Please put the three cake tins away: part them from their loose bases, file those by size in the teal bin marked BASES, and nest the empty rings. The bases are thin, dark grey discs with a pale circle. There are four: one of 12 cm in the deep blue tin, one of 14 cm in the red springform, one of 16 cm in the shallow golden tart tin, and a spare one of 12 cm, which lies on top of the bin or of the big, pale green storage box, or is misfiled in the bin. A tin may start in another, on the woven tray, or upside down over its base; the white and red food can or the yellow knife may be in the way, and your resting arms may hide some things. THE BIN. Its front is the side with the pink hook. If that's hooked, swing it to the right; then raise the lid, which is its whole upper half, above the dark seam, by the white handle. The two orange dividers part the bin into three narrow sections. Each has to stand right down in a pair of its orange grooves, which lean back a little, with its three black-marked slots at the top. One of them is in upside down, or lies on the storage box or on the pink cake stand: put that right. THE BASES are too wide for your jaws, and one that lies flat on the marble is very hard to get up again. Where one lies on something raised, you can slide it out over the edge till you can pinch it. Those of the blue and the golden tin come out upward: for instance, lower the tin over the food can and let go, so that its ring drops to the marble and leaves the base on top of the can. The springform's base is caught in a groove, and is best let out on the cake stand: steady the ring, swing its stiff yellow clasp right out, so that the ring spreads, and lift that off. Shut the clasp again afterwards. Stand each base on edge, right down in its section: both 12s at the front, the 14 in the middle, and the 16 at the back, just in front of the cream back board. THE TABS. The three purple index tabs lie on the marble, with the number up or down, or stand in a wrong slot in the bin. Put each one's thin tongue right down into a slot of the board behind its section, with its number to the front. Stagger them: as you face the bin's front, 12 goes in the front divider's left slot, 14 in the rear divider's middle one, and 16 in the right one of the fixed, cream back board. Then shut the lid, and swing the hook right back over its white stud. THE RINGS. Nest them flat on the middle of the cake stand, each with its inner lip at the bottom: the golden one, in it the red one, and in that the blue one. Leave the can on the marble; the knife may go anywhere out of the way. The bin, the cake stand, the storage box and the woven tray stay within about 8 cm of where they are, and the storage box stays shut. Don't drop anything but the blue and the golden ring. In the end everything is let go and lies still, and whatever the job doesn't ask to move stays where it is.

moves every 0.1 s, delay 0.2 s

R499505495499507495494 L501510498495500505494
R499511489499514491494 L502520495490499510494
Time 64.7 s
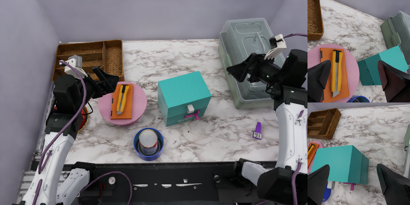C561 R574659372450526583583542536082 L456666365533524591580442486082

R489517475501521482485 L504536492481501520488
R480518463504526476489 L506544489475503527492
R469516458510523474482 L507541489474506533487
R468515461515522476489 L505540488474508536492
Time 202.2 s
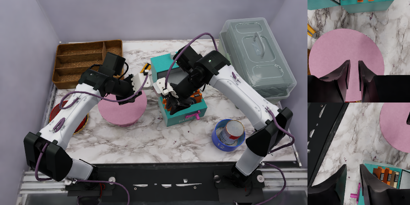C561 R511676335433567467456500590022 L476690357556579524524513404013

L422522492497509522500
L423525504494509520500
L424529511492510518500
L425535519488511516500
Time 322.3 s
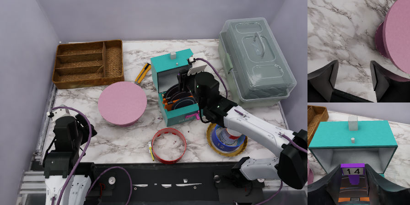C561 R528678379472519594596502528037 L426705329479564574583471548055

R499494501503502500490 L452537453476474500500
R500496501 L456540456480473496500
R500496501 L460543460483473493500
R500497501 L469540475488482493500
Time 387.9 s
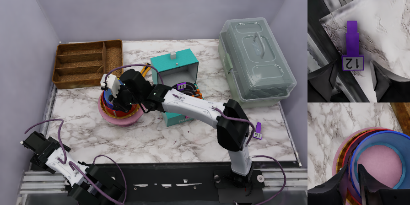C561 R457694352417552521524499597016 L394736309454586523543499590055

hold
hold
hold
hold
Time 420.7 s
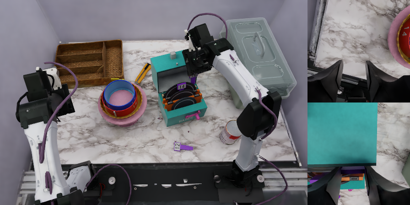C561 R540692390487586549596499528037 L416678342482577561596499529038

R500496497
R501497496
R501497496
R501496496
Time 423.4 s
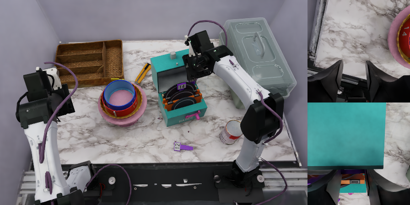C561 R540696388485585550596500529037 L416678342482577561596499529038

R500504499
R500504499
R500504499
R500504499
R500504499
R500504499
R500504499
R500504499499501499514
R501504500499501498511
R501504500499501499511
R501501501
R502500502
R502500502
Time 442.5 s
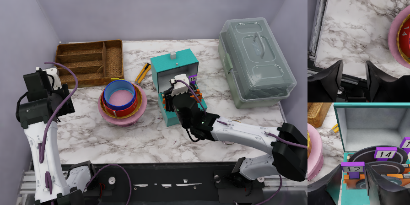C561 R515692365473526593596499528037 L416678342482577561596499529038

R500504501
R500504501
R500504501
R500504501
R500504501
R500504501
R500504501
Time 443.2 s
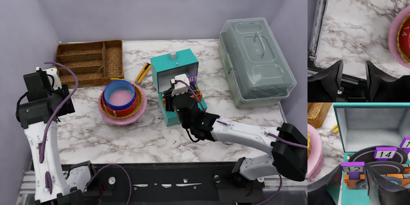C561 R515692365473526593596499528037 L416678342482577561596499529038

R500504501
R500504501
R500504501499500499515
R500504500499500499515
R500504499499500499514
hold
R500494499
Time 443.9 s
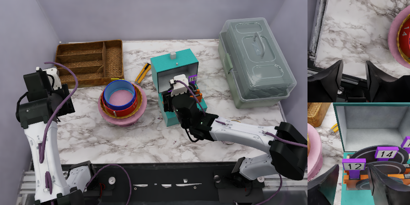C561 R515694365474527593596498528050 L416678342482577561596499529038

R501493500
R500493500
R500493500
R500493500
R500493500
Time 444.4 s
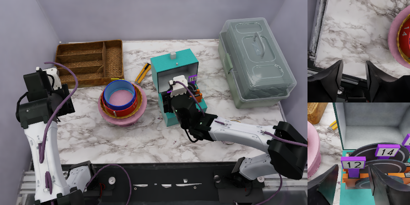C561 R515695365474528592596497528051 L416678342482577561596499529038

R500493500
R499495500
R499498501
R499499501
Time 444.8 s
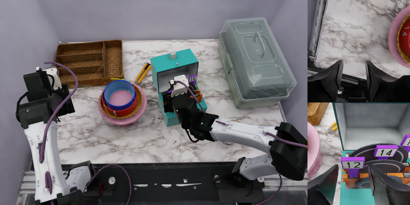C561 R516694365474527593596498528051 L416678342482577561596499529038

R499499501
R498499501
R499499501
R499499501
hold
R498499501
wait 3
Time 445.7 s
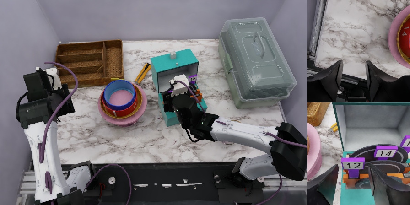C561 R515693365474527593596498528051 L416678342482577561596499529038

R500502500
R500502500
R503494493499501500500
R507486486498502499500
R509478479
R510469472500501501500
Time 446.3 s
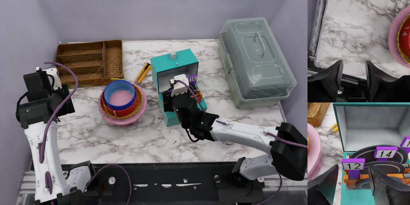C561 R515693365474527593596498528051 L416678342482577561596499529039

R511468477500500501500
R512474483
R512481500496501496500
R510486510494501494500
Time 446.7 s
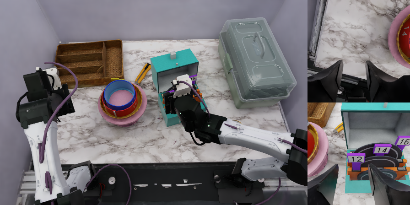C561 R516683358472526593596499529051 L416678342482577561596499529039

R510484529490501492495
R509484544486501490495
R506484550483499489494
R504485546481496490500
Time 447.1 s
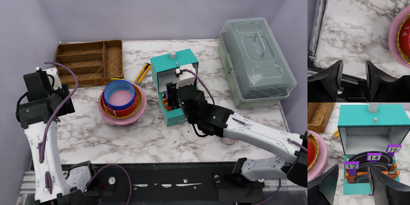C561 R519673364476529593597499525048 L416678342482577561596499529039

R501494540481493491500
R500500538482492493500
R498513542482492494500
R497521548483492495500
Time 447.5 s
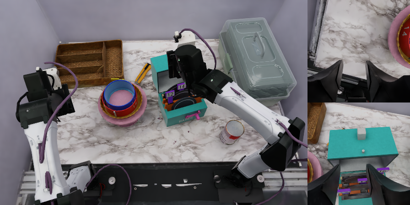C561 R520663383480540589598499522044 L416678342482577561596499529039

R496528544486493496500
R496530538489494498500
R496531521491494498500
R496527511494495498500
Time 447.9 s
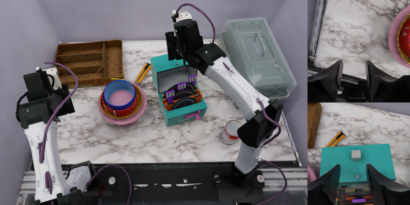C561 R520666401480551583597500524044 L416678342482577561596499529039

R497517503497496499500
R498509500498497499500
R499508500499497499500
R500507500499497499500
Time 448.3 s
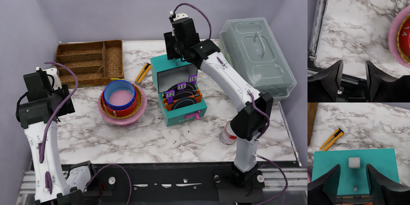C561 R519672405478556580597501526044 L416678342482577561596499529039

R500507500499497499500
R500507500
R500507500
R500504500
R500501501
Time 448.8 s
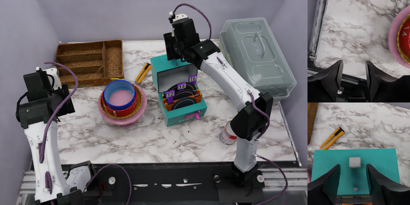C561 R519673405477557579596500528044 L416678342482577561596499529039

R500497501
R500497501
hold
hold
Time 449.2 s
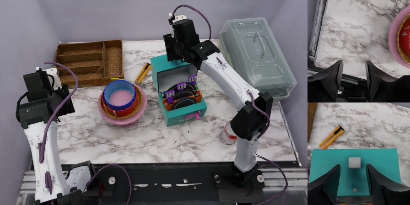C561 R519675405477558578596500529044 L416678342482577561596499529039

hold
R500503504
R500507508501501501500
R499513509
R499518508
R498516505
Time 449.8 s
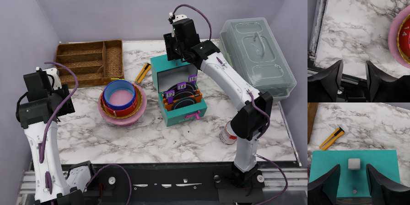C561 R519675406476556579596500528044 L416678342482577561596499529039

R498509503499500500500
R498503503
R498502502
R498502502500500500469
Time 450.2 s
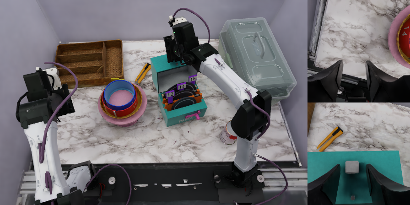C561 R519679407477557579596500528044 L416678342482577561596499529039

R498502502500500500469
R498502502500500500478
R499502502500500499492
R499502502500500499492
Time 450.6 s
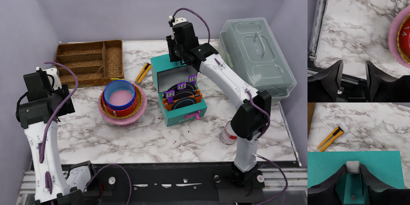C561 R519679407477557579596501528022 L416678342482577561596499529039

R499502502500500499492
R499502502
R499502502
R499501501
hold
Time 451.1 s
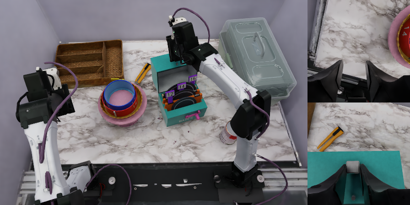C561 R519679407477557579596501528022 L416678342482577561596499529039

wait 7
R504494493503501501490
R506487485505501502490
R511482472507502502490
R515477460507502502490
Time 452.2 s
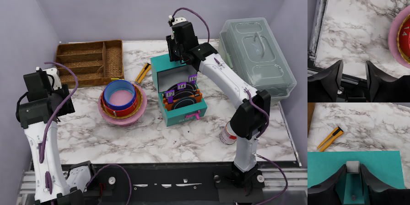C561 R519679407477557579596501528022 L416678342482577561596499529039

R519477449507502502490
R522478440505502501490
R524482434504502501490
R524488433503502501490
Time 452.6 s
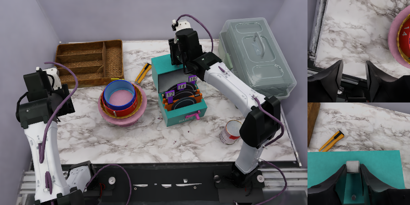C561 R521675402475547585596501527022 L416678342482577561596499529039

R523496436503502501490
R523502437503502501490
R522509439503502501490
R522514441503502502490
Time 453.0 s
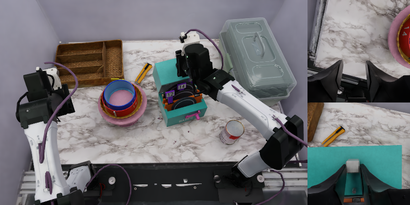C561 R525672386475540588596501527022 L416678342482577561596499529039

R521520444503501502490
R520525447502501502490
R518531450502501502490
R517536453502502502490
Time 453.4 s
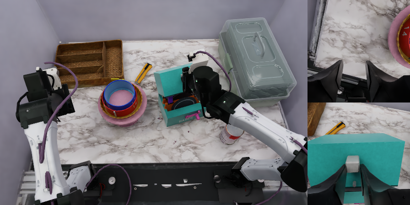C561 R530674372474532591596501527022 L416678342482577561596499529039

R516540458501501501490
R514543462500501500490
R511540470
R509539474497500499490
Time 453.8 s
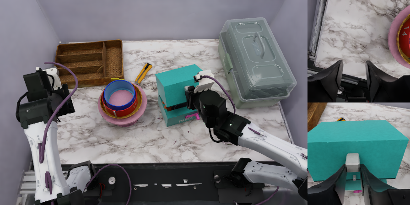C561 R533681360474524594596502527022 L416678342482577561596499529039

R508538478496499499490
R507540479496499498490
R507544480494498497490
R507546481493498496490
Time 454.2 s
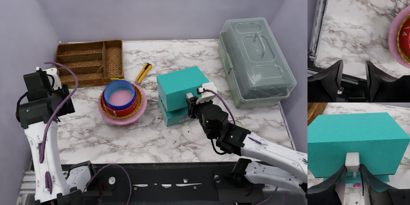C561 R535686355474518595597502526022 L416678342482577561596499529039

R506543483492498495490
R505539485491498495490
R505533488491498495490
R505532489490498495490
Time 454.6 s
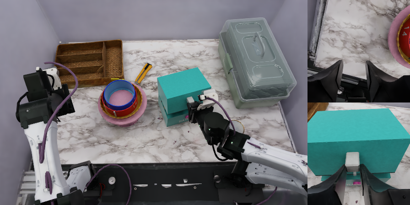C561 R535689352474515595596503526022 L416678342482577561596499529039

R505532489490498495490
R504532488490498495490
R504532489490498495490
R504529490491498495490
R504525493492499495490
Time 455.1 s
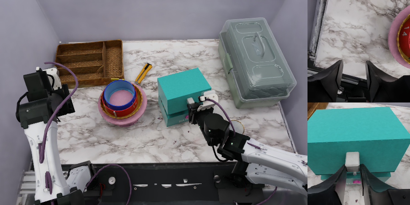C561 R536691352473515595596503527022 L416678342482577561596499529039

R504523494492499495490
R504522494492499495490
R504522494492499495490
R504522495493500495490
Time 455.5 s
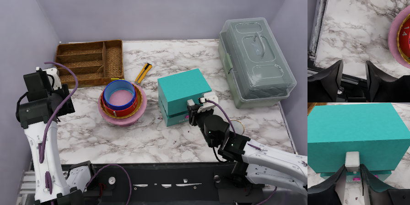C561 R536692351473516595596503527022 L416678342482577561596499529039

R504521495493500495490
R504521495493500495490
R504521495493500495490
R504521495493499495490
R503520495493499495490
R504520495493499495490
R504520495493500495490
R504520495493500495490
R504520496493500495490
R503520496493499495490
R503520496493499495490
R504520496493500495490
R503520495493499495514
R503520495493499495512
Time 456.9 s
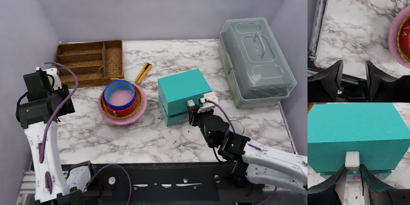C561 R536693351473517595596503527022 L416678342482577561596499529039

R503518496494499495510
R501501499
R499488502502500503500
R499485502503500504500
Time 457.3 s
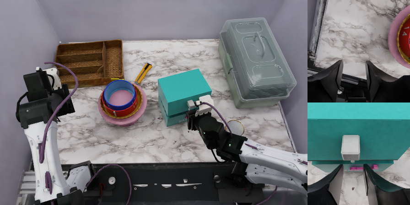C561 R537702349474528592596498528034 L416678342482577561596499529039

R498485503503500504500
R498488503503500503500
R498490503
R498492503
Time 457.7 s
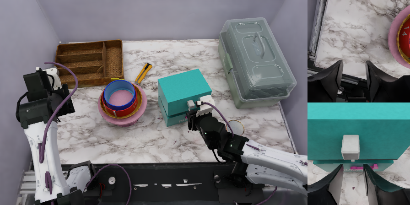C561 R537701348473527592596500529034 L416678342482577561596499529039

R498493503
R499495502
R499497502
hold
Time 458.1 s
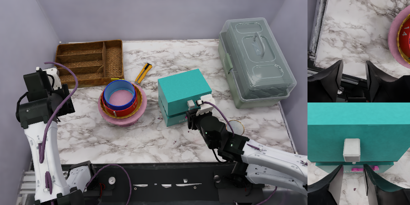C561 R536699349472526593596501529034 L416678342482577561596499529039

hold
hold
hold
hold
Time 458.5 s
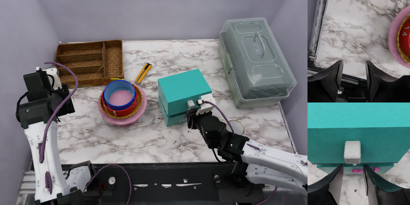C561 R536698349472525593596501529034 L416678342482577561596499529039

R499491503499500499500
R497481507497500499500
R497476509497500499500
R498481508496499498500
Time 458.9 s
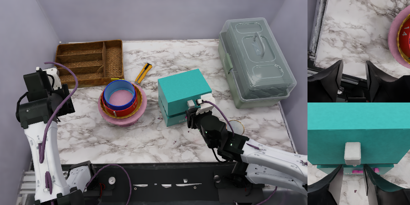C561 R536697350472524593596502528034 L416678342482577561596499529039

R502501501494499495500
R503516497494499493500
R503520495494499494500
R503518495495499495500
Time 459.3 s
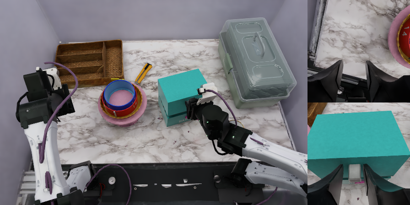C561 R535687354473522594596504527034 L416678342482577561596499529039

R502516495496499496480
R502514495496499496480
R502514495496499496485
R501514495496498497492
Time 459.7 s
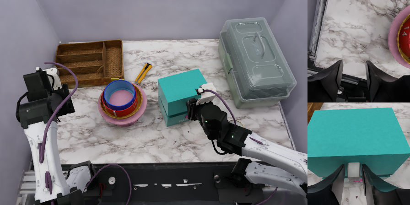C561 R535688354474524593596502527025 L416678342482577561596499529039

R501514495496498497492
R502514495496499497492
R502513496497499497490
R502513496497499497490
R503513496497499497490
R503512497497499497490
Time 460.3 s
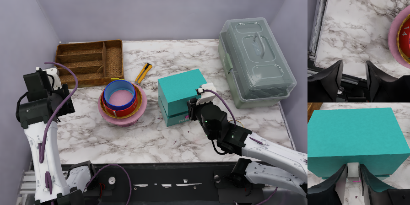C561 R535688354474524593596502526022 L416678342482577561596499529039

R502511497497499496490
R501509498498500496490
R501507499498500497490
R502506500499500497490
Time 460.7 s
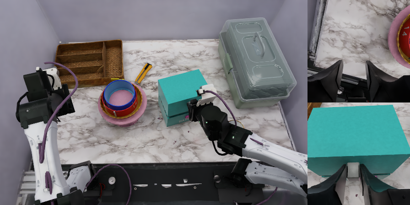C561 R535690353473525593596503527022 L416678342482577561596499529039

R502504500
R502502500
hold
hold
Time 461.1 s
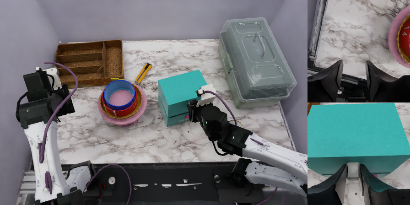C561 R535691352473527592596502528022 L416678342482577561596499529039

R500498502
R500497502
R500497502
R500497502
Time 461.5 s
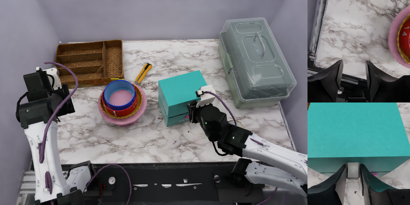C561 R535692352473528592596501528022 L416678342482577561596499529039

R500497502
R500497502
R501502499503501502490
R502507496505502503490
R502515493505501503490
R503518494504502502490
R503515495
R502515495
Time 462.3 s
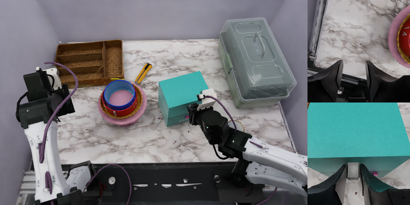C561 R536693351472523593596503528022 L416678342482577561596499529039

R503515496498500497490
R502515496497500496490
R502515496497500496490
R502515496496500496490
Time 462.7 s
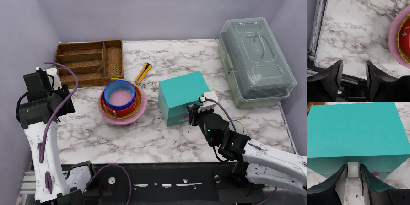C561 R536693351472519594596504527022 L416678342482577561596499529039

R502515496496500496490
R502515496496500496490
R502515496497500496490
R502515496497500496490
R502515496497500496490
R502515496496500496490
R502515496496500496490
R502515496496500496514
R502515496496500496513
R502515496496500496511
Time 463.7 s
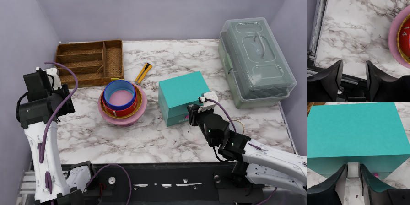C561 R536693351472519594596504527022 L416678342482577561596499529039

R496492500502500504500
R492472505507501511500
R491468506508501513500
R492471507507502512500
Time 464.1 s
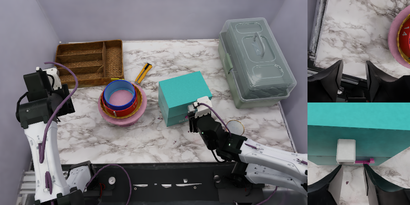C561 R539706348475534591595492529034 L416678342482577561596499529039

R492475507506502510500
R493480506505501508500
R495485505504501506500
R498492503502501503500
